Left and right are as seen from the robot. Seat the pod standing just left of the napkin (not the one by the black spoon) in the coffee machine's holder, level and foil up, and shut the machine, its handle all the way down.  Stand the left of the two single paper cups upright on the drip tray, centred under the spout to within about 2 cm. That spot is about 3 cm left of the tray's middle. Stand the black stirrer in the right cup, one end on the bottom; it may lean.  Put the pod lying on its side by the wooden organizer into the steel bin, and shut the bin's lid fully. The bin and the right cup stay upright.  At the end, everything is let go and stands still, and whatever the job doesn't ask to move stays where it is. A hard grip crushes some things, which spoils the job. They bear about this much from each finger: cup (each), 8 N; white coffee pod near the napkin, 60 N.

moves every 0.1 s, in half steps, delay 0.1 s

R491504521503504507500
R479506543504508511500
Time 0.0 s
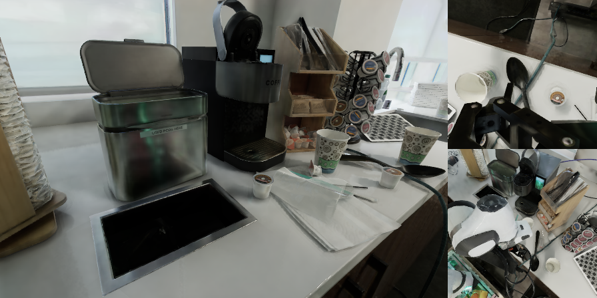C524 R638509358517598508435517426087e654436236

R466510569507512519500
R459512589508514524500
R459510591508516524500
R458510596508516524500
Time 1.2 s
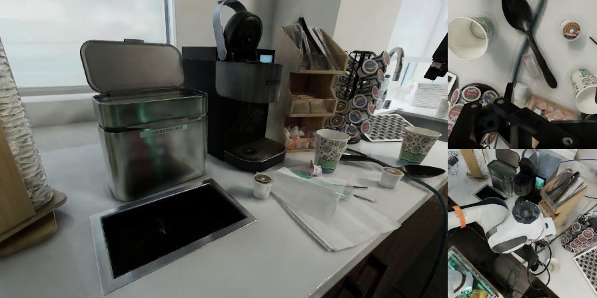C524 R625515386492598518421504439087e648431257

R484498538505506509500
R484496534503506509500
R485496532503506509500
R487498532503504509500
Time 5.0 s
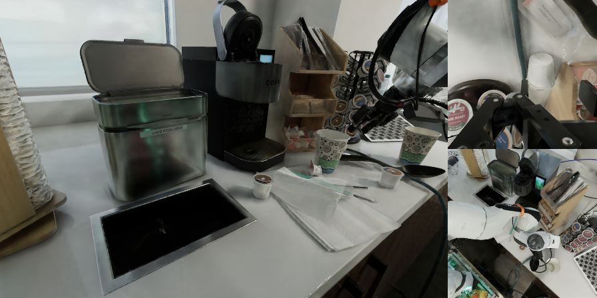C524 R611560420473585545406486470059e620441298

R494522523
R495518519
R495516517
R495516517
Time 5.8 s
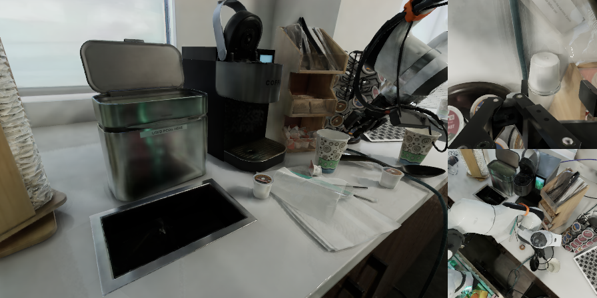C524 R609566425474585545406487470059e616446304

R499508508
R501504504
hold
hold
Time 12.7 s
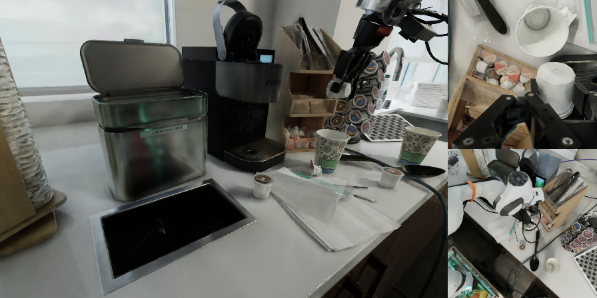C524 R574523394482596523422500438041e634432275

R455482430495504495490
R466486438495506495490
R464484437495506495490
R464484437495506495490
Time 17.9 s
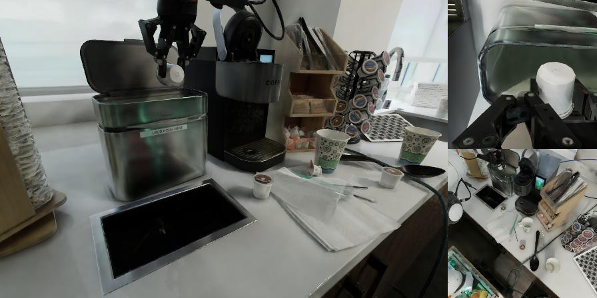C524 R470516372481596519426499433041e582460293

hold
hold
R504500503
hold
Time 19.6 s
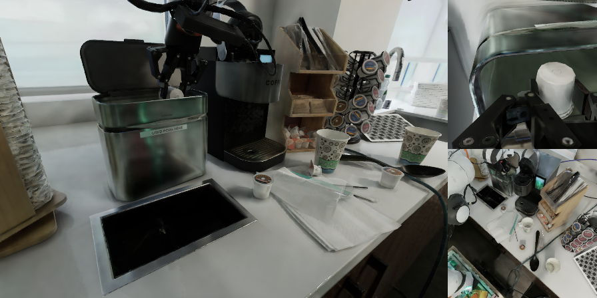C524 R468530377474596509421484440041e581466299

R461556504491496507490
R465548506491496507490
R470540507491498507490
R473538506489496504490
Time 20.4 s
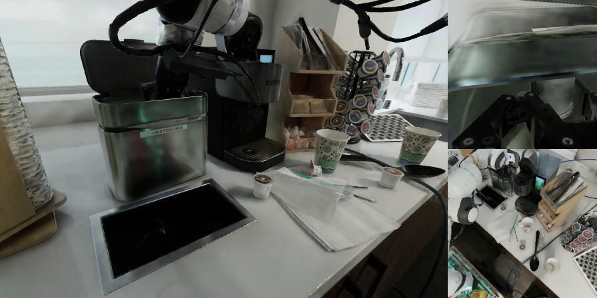C524 R462547377476597505422484440041e575479303

R484516499491498505490
R486514500491498505490
R484514499491498505490
R486512502491498507490
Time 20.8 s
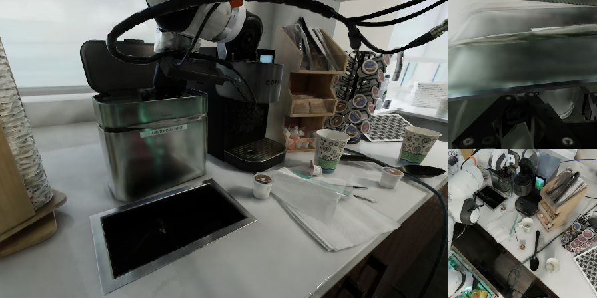C524 R461550377477597503422484440041e573483304

R488508502493498507490
R489504502493500507490
R492498501493500507516
R492496499493500507516
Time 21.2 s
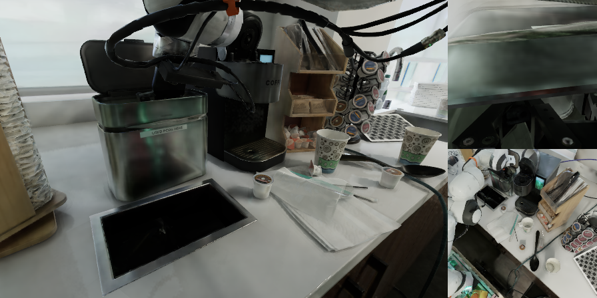C524 R460552377477597503422484440041e573486305

R492496499493500507516
R492496497493500507511
R496498499493498505500
hold
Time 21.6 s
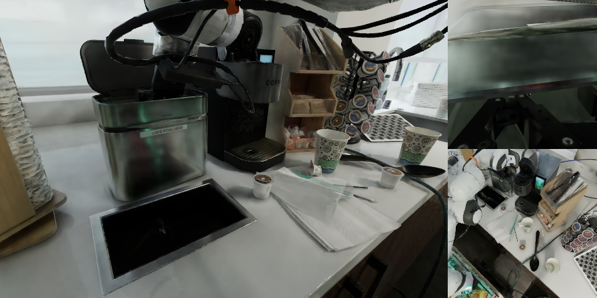C524 R460551377476597501422481440056e573487305

hold
hold
hold
hold
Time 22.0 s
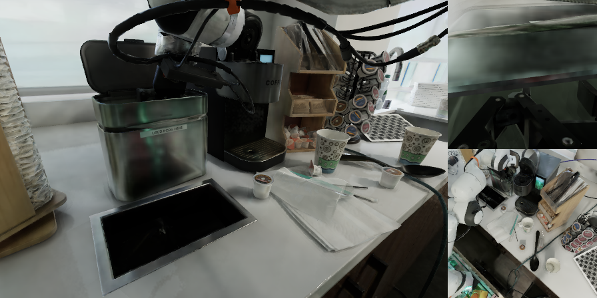C524 R460552377474597499423479440056e573488306

hold
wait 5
R508474499504502501500
R514448500506502503500
R522416500509504506500
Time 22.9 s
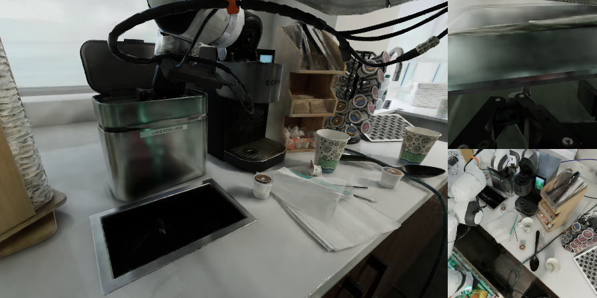C524 R459551377474597499423479440056e573487306

R533392499513504508500
R541384497513504508500
R550384494513504506500
R554384495517504505495
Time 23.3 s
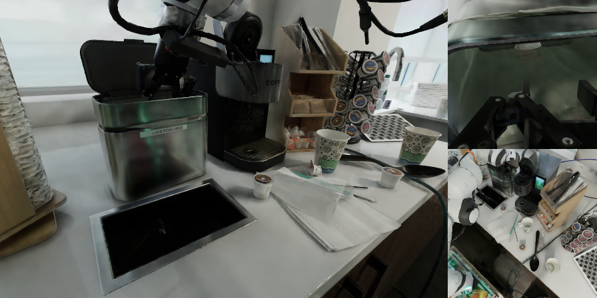C524 R460536378469595504423477440056e577477304

R553386497521504506495
R551382500534502506478
R548378504542498505482
R544376505550496506466
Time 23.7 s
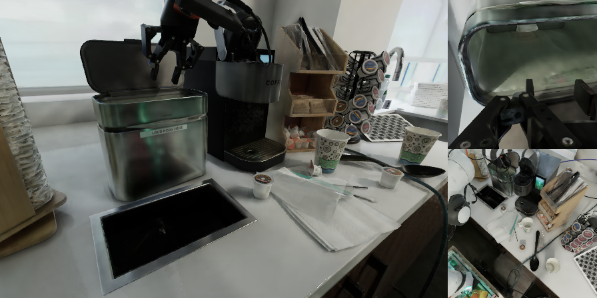C524 R464517379465593513424480438044e583463298

R542374505552496506475
R529386521551496508469
R515398535551496512478
R493430554544498515487
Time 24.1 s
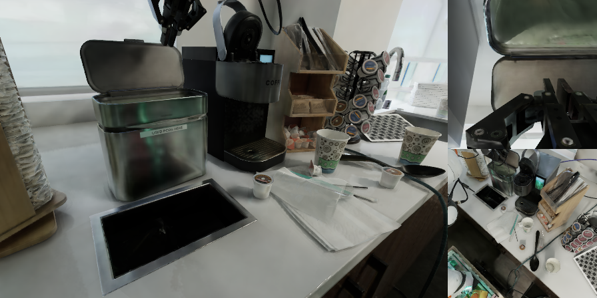C524 R466497382460585534427493432007e589453291

R477456567538498518500
R464476573531498519500
R452488581529498519500
R443492588527498519500
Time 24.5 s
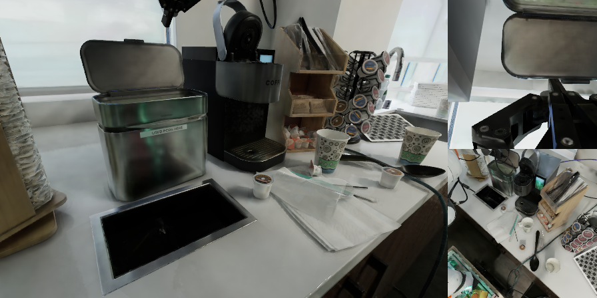C524 R464489390453575547428498431000e589453291

R439492589525496518500
R435504589522496514500
R436512581516496511500
R440514567511498508500
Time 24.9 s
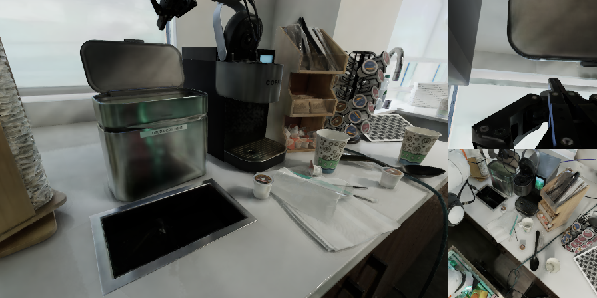C524 R458490401449568553428500430000e584461296

R451522551507498507500
R464526535503498505500
R472526522500496502500
R479520515
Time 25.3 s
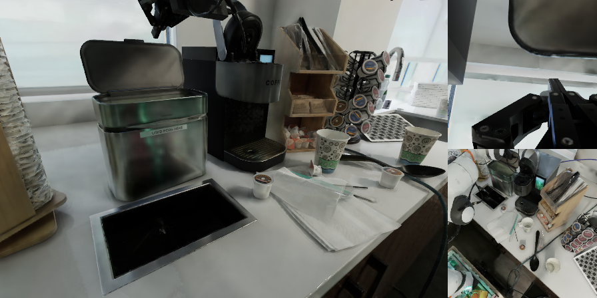C524 R452495408447565555428501430000e578472302

R487516508498496500500
R491514505
R493514503498498500500
R496516501
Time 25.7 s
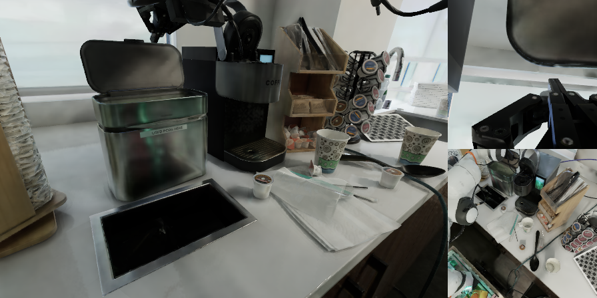C524 R451498410448566554428501430000e577477304

R496516499496498499500
R496514499
R496508499
R496502501
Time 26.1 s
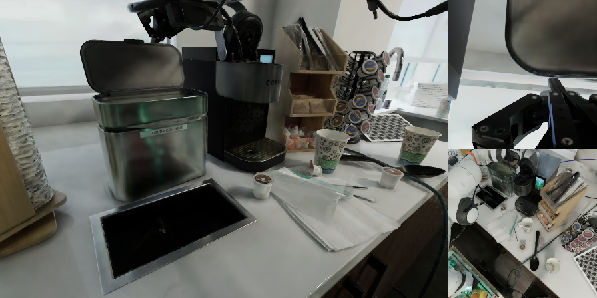C524 R451501409448567553428501430000e576478304

hold
hold
hold
hold
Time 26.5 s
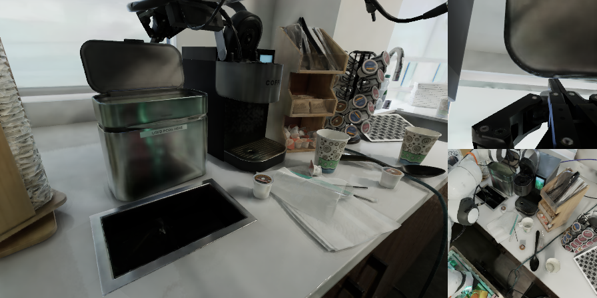C524 R450501410448567553429500430000e576478305

hold
hold
hold
R508508489500500498500
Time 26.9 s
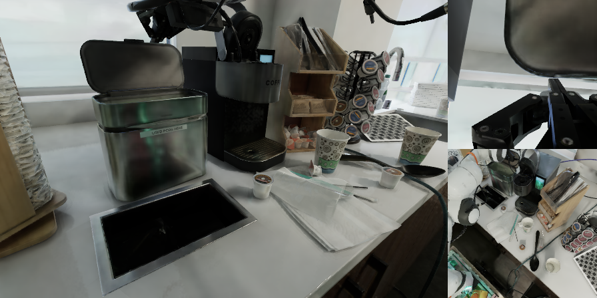C524 R450501410447567552429500429000e576478305

R516514478498500498500
R528518466
R536514451499500496500
R549504439
R560498429497502495500
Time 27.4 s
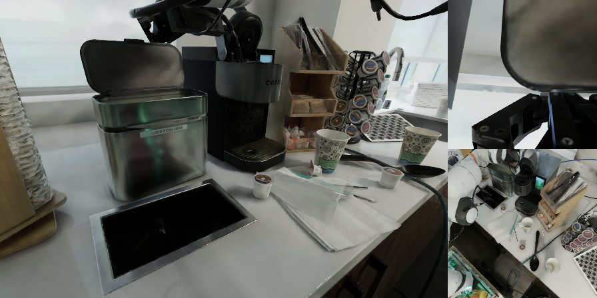C524 R451503407447568551430499429000e578474303

R571502423497502493500
R580504420499504494500
R571506439499504496500
R571508441500506498500
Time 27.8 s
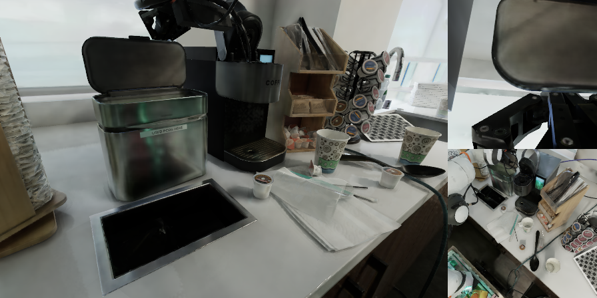C524 R455502399448569550431500428000e582463297

R567508448500506498500
R565508452502506500500
R558506455502506500500
R553502460502506502500
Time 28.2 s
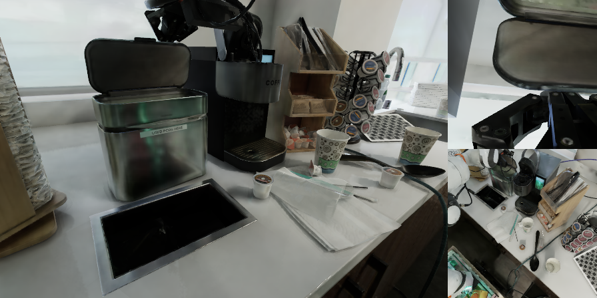C524 R460503393449570549431500428000e587455293

R548500465502506502500
R546498469502506502500
R543498473502506502500
R541498474502506502500
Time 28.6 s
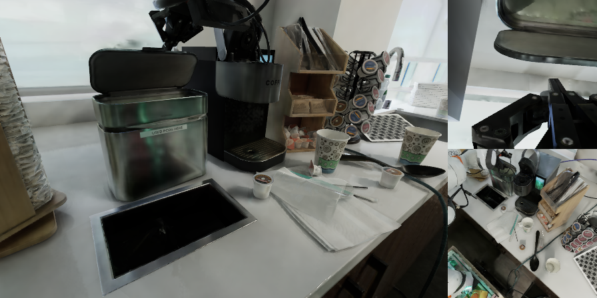C524 R463504389449571549431500428000e590451290

R539498474502506502500
R536498478504506503500
R531498483503504505500
R529498486503504505500
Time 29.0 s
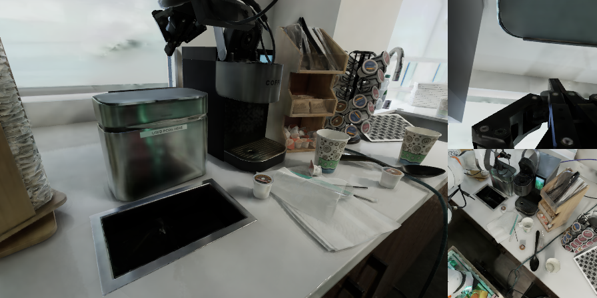C524 R466504387450571549431501428000e592449288

R526498490501504504500
R524496492501504504500
R521496493501504504500
R522500491
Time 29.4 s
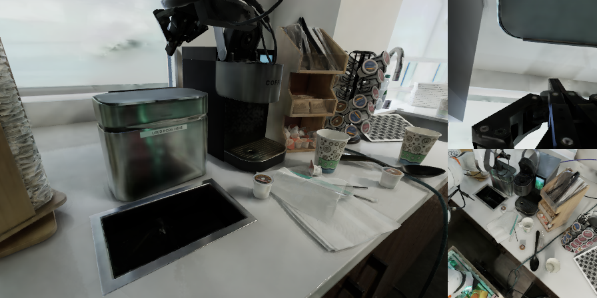C524 R466503387449570550430500428000e593448288

R520508491
R511514492
R505514495
R500510500
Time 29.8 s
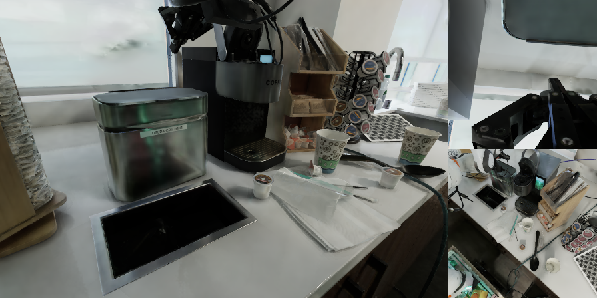C524 R469503385449570551429500429000e595446286

R497504504
R497500504
R495498505
R495498503
R495498503
R495498503
R495498503
R495498503
R495498503
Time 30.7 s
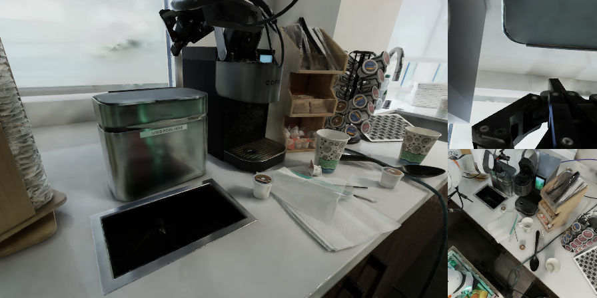C524 R469504385449570550429500429000e595446286

R495500503
R495502503
R497504504
R497504504
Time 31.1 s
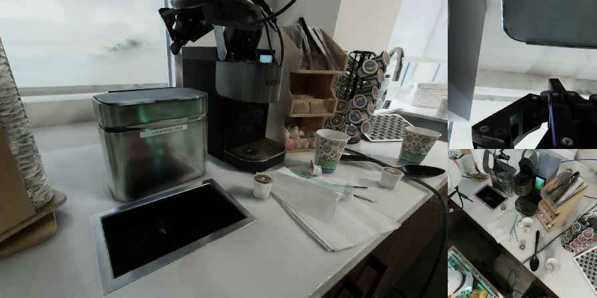C524 R469503385449570551429499429000e595446286

R498504502
hold
hold
hold
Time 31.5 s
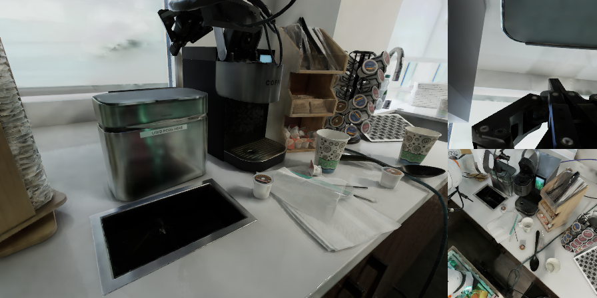C524 R469504386449570551429500429000e595446286

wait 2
R523510484499500496500
R544522469495500493500
R567532452493498491514
R586538435489498490500
R597536425489498490500
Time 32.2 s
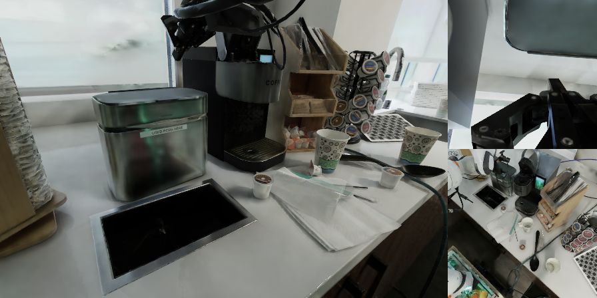C524 R472507384451572550429501429006e596445286

R580522434491498492493
R580524432491496492490
R584530431491496492492
R591538428489496490500
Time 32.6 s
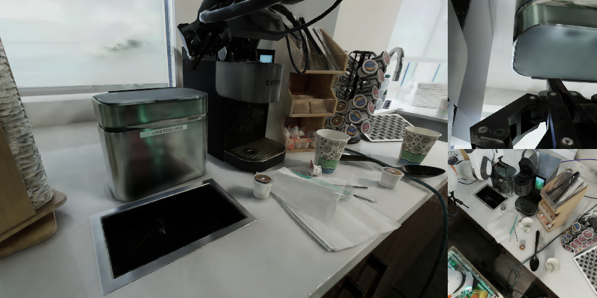C524 R481511378454575546430501429003e603441282

R575530439493496493500
R577532440493496493510
R581534440493496493510
R589542438491496492508
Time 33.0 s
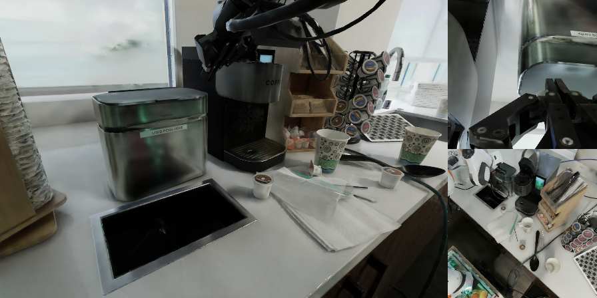C524 R490517372457579543430500429010e609438280

R574530447493496495500
R577534452495496495515
R581538452495496493515
R589546452493496493513
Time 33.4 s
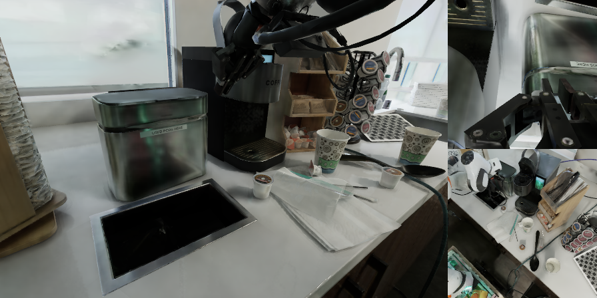C524 R498523366460582540430500429020e614435277

R573534461495496495500
R575534462495496495515
R579536460495496495515
R586544455493496495514
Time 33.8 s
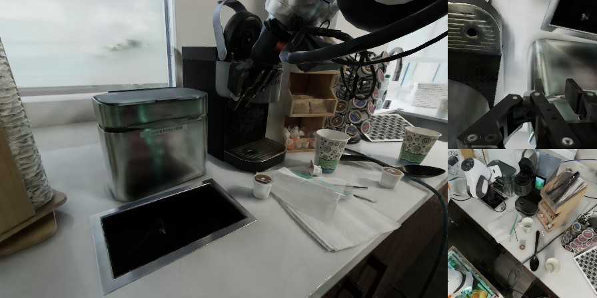C524 R507529362463585537430501429035e618434275

R571532463494496497500
R573534461494496497515
R576536458494496497515
R584544455492496497515
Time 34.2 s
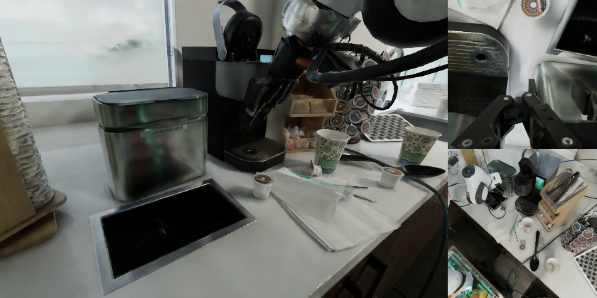C524 R516536359467588534430501429048e622433274

R579560460492496497518
R570570467492496497510
R555568473494498499509
R531568485
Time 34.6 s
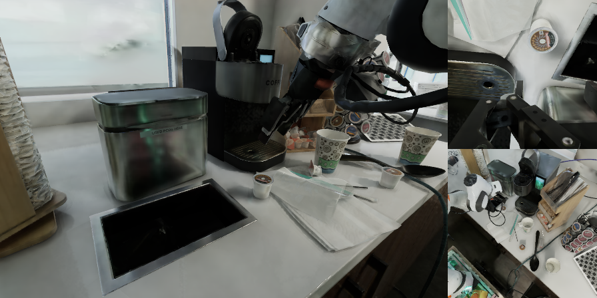C524 R526545355470590531431502428069e624432273

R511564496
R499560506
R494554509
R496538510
